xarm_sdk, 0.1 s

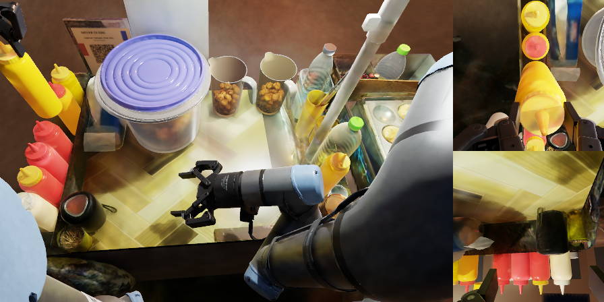R 325 70 141, 16 88 -45, -98 17 0, 88. L 552 379 363, -1 0 -100, 0 -100 0, 46. Camera 75 3 766, 50 -8 -86, -7 -100 5
right.set_servo_cartesian([324.7, 70.3, 140.6, -180.0, 63.1, -100.0])
right.set_gripper_position(850)
left.set_servo_cartesian([552.4, 378.8, 363.4, 180.0, 0.4, -0.1])
left.set_gripper_position(444)

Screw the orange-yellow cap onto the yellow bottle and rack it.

right.set_servo_cartesian([324.6, 70.1, 140.6, -180.0, 63.0, -100.0])
left.set_servo_cartesian([551.5, 378.8, 326.2, 180.0, 0.4, -0.2])
left.set_gripper_position(53)
